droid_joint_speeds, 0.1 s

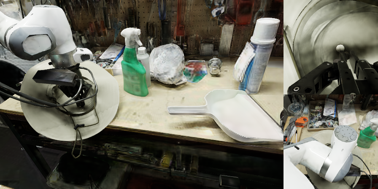R joints 19 6 -41 -141 7 147 -29, 439 -189 23, -1 0 -100, 0 100 0, 14. Camera -21 -613 430, 77 28 -57, 28 -95 -9

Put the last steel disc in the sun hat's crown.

[0.00, 0.00, 0.00, 0.00, 0.00, 0.00, 0.00, 1.00]
